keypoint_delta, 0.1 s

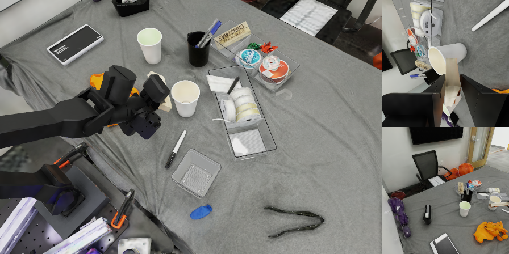R -91 581 373, 54 65 54, -62 74 -27, 19. Camera 725, 0 89 46, 100 0 0

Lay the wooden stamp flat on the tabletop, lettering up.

R499559498484520494504489510
